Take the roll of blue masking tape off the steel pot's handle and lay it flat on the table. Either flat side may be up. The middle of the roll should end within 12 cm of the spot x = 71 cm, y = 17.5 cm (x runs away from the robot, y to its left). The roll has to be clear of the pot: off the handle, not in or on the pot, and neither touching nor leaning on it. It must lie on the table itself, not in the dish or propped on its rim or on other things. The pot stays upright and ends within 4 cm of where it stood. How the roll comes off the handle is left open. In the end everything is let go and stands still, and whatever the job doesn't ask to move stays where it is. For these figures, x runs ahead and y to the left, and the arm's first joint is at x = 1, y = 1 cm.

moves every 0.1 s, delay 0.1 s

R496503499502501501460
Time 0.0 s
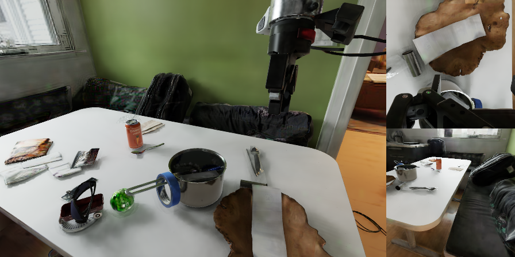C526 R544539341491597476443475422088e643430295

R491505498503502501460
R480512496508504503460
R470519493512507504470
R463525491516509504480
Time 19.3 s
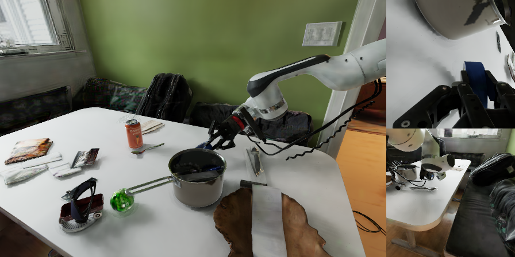C526 R512596406425545452441421518025e645512372

hold
hold
hold
hold
R501503499500500500514
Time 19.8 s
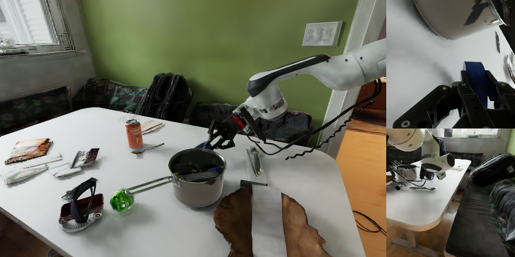C526 R512596406425545452441421518025e645512372

R501507499500500500507
R501513497500500500520
R502519497500500500512
R504520497501500500523
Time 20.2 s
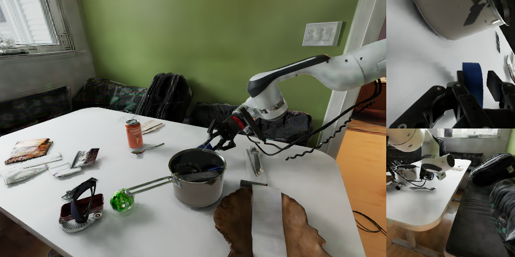C526 R512596406425545452441421519040e645512372

R507519497501500500514e498501500
R509514498501500499513e500496500
R511509498
R512502498
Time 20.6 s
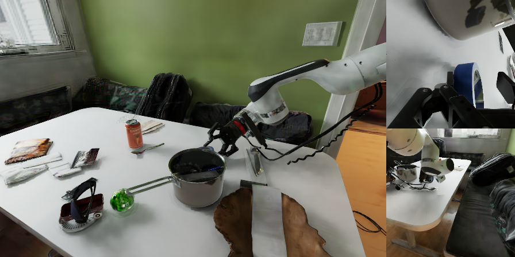C526 R514601405424544452442421519059e646514372

R514497498
R520480501
R524464505
R528448508501499498530
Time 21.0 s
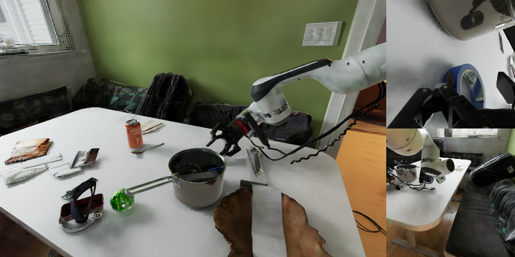C526 R517598406423543452443420519059e649510372

R530438508501499498530e524442495
R529444503500498497526e520445494
R526454499499498496517
R518472495499498496508
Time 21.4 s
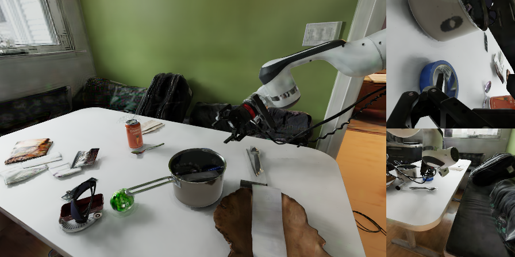C526 R522583410422543454444419518084e655502372

R512487492498498496500
R507496491498498497500
R505499492498498497500
R504500494498499497500
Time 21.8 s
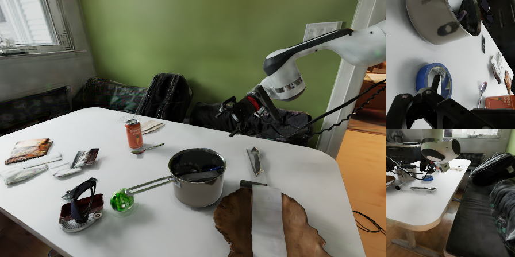C526 R525578410423544454443420517088e657496371

R505499496498499497500
R505499497
R504499498
R503500499
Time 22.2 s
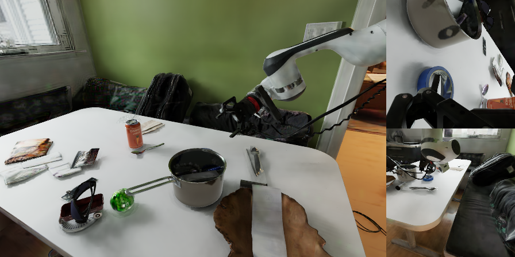C526 R526577409424544452442421519088e657495371

hold
hold
R498501499
R498502500
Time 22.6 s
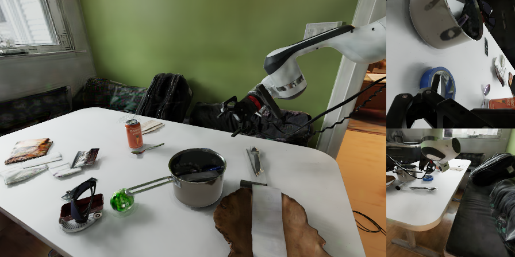C526 R527577409425545452441421518088e657494370

R498501500
R498501501
R498500502
R499500502
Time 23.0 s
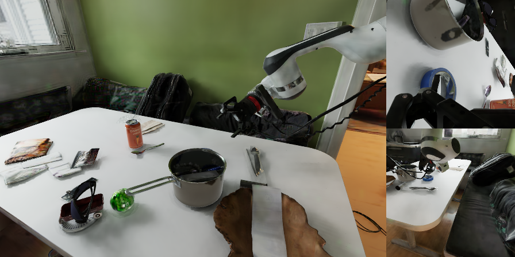C526 R526578408425546452441422518088e657494370

R499500502
R499500502
R499500502
R499500502
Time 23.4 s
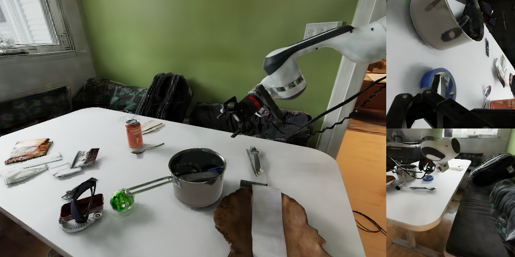C526 R526578408425546452441422518088e657494370

R499500502
R499500502
hold
hold
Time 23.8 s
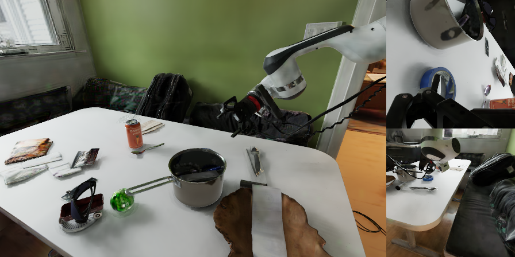C526 R526577409425546452441422518088e657494370

hold
hold
hold
hold
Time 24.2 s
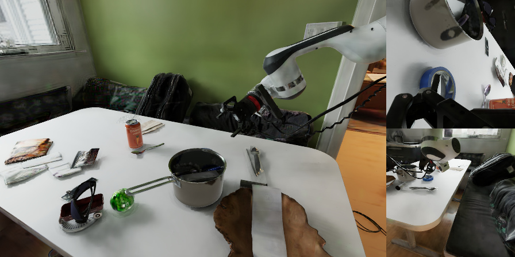C526 R526577409425546452441422518088e656494371

done
